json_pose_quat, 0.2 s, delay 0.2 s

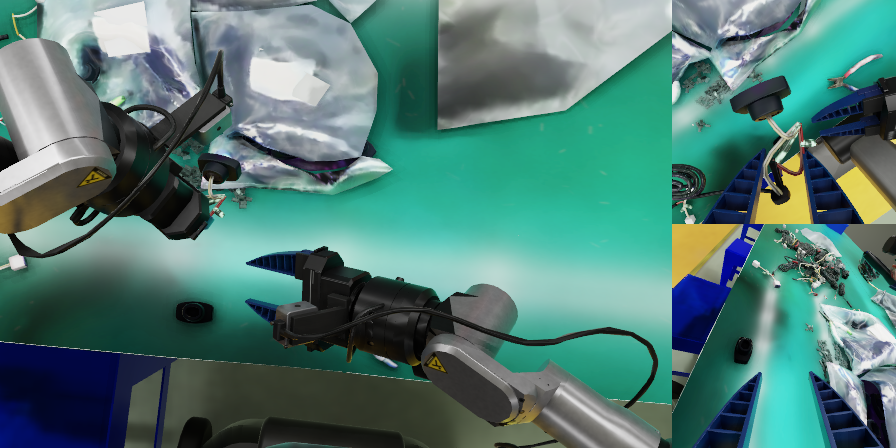R 260 102 108, 16 88 -44, 91 3 41, 47. L 324 173 216, -4 -23 -97, -51 -83 21, 35. Camera 181 -5 1040, 17 2 -98, 10 -100 0
{"right": {"position": [0.260, 0.102, 0.108], "rotation": [0.234, -0.509, -0.680, -0.473], "gripper": 0.047}, "left": {"position": [0.324, 0.173, 0.216], "rotation": [0.115, 0.957, -0.267, 0.012], "gripper": 0.035}}

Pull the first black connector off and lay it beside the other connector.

{"right": {"position": [0.331, 0.091, 0.196], "rotation": [0.066, -0.404, -0.725, -0.554], "gripper": 0.048}, "left": {"gripper": 0.000}}
